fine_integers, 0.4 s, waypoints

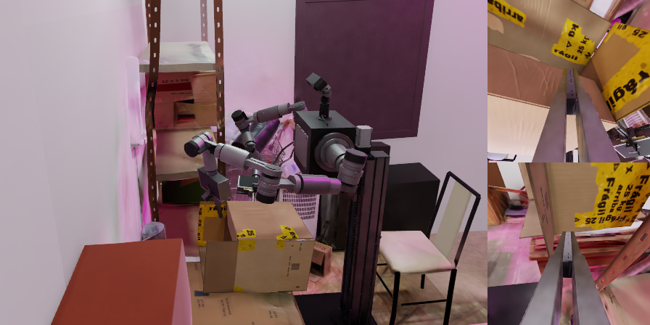R 292 24 180, 18 92 -36, 98 -15 10, 0. L 449 266 278, -15 -10 -98, 43 -90 2, 0. Camera 527 1773 1033, -10 -93 -34, -99 11 0
29206,2431,17982,-15816,-14545,-11870,0,44919,26644,27793,29955,6735,-2593,0

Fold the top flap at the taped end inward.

29194,2443,17984,-15814,-14542,-11885,0,47696,19485,32144,28794,7071,-1230,0
